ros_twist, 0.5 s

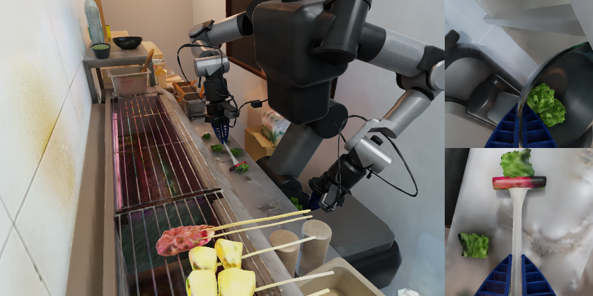R 217 -86 87, -7 23 -97, 96 28 0, 9. L 15 236 -57, 34 -30 -89, 67 -59 45, 3. Camera 552 832 583, -30 -83 -48, -94 34 -1

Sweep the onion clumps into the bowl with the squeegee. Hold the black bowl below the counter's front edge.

right_twist: {linear: {x: -0.021, y: 0.160, z: 0.001}, angular: {x: 0.01, y: 0.00, z: 0.23}}
right_gripper: {position: 0.000}
left_twist: {linear: {x: 0.000, y: 0.000, z: 0.000}, angular: {x: 0.00, y: 0.00, z: 0.00}}
left_gripper: {position: 0.000}
